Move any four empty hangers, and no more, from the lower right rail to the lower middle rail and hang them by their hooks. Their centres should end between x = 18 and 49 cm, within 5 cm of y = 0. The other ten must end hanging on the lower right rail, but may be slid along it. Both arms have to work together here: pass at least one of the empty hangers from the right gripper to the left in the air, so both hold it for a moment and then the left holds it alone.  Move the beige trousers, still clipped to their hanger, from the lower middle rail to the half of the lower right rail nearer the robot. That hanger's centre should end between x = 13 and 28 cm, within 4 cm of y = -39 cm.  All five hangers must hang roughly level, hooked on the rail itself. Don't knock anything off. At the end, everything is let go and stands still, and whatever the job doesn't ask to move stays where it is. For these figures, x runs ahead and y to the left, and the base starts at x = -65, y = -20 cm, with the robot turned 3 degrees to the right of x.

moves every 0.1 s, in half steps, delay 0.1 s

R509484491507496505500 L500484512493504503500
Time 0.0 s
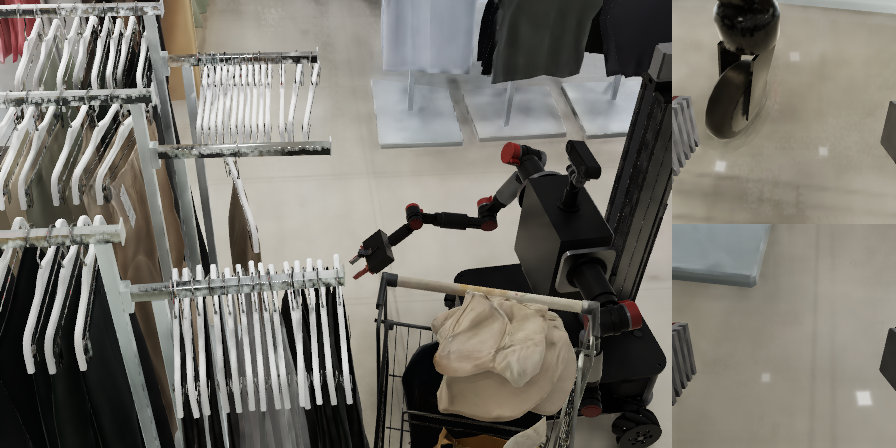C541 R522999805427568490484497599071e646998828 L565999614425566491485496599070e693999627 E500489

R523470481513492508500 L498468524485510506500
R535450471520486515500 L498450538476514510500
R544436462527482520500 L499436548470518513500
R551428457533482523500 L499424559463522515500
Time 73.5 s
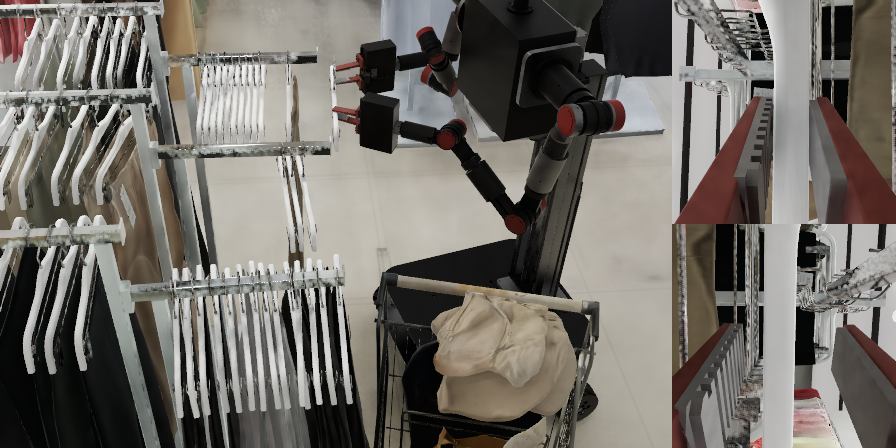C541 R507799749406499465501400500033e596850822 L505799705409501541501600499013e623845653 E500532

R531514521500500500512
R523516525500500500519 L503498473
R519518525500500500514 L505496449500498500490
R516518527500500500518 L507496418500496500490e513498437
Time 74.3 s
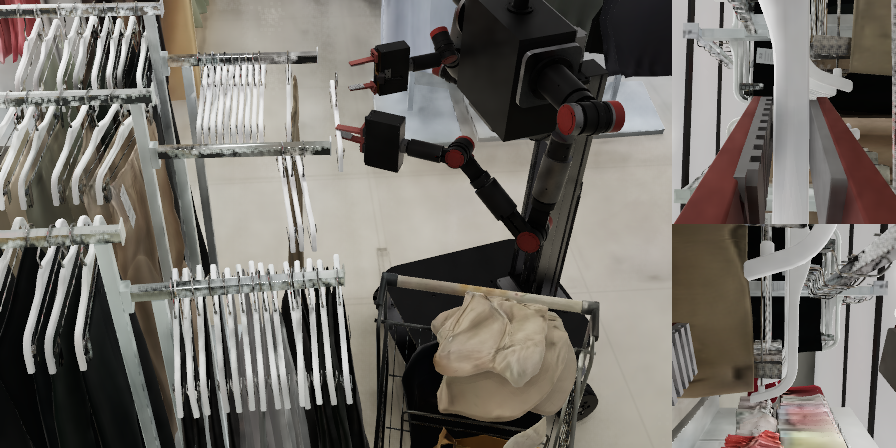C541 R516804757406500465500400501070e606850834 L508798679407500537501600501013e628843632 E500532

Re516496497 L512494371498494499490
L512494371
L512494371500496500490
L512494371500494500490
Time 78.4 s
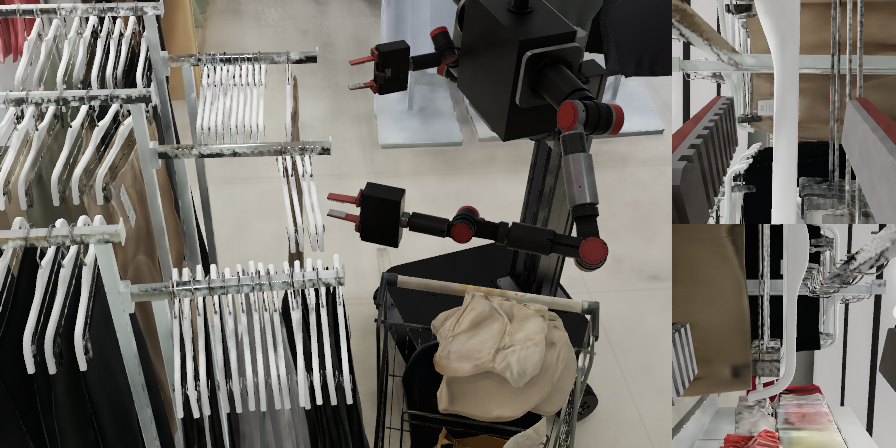C541 R516804757406499465501400501070e610849833 L504801615405500530500600501043e646807581 E500532

L548506501500500500514
L542506501500500500517
L535504501500500500511
L521502501500500500505
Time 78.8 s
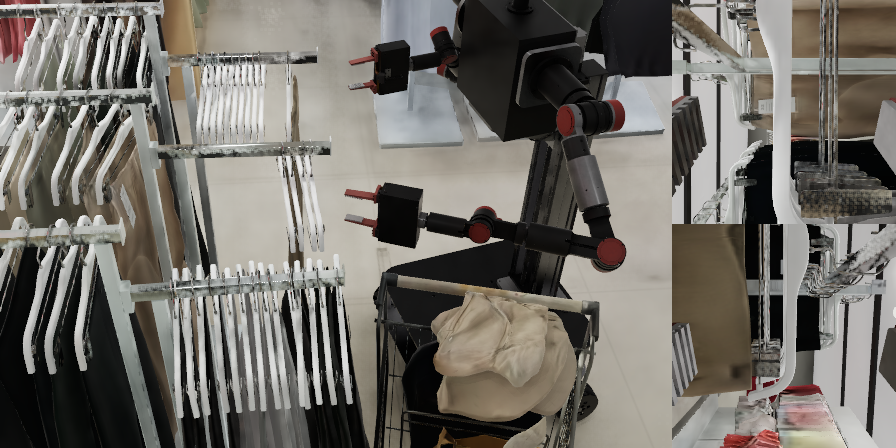C541 R516804757406499465501400501070e610849833 L513802615405500530500600500067e654808581 E500532

L506502500
hold
hold
hold
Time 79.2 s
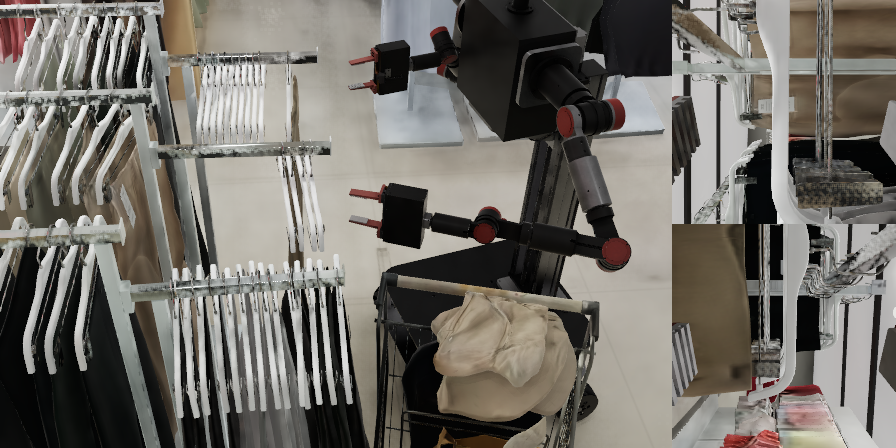C541 R516804757406499465501400501070e609849833 L515802615405500530500600500070e657808581 E500532

hold
hold
hold
hold
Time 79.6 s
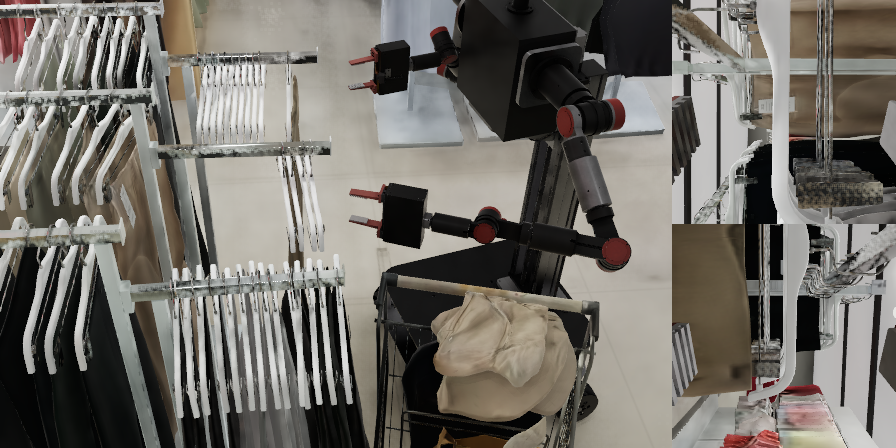C541 R516804757406499465501400501070e609849833 L515802615405500530500600500070e657808581 E500532

hold
hold
hold
hold
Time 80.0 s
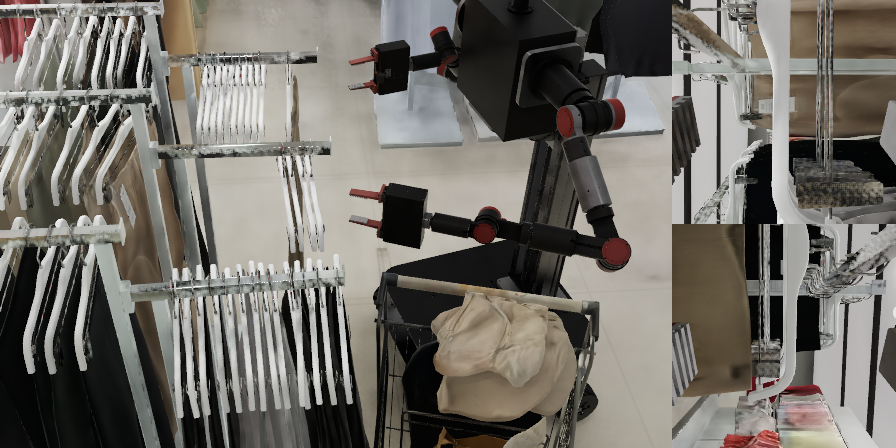C541 R516804757406499465501400501070e609849833 L515802615405500530500600501070e657808581 E500532

hold
hold
hold
hold
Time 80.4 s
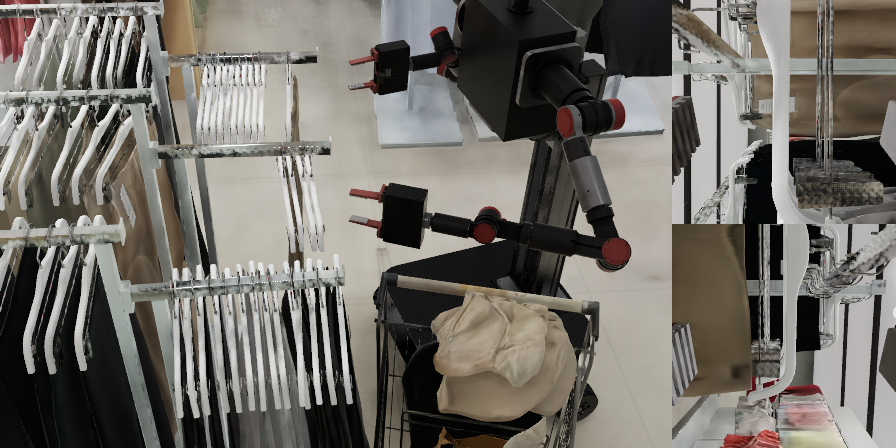C541 R516804757406499465501400501070e609849833 L515802615405500530500600501070e657808581 E500532

done
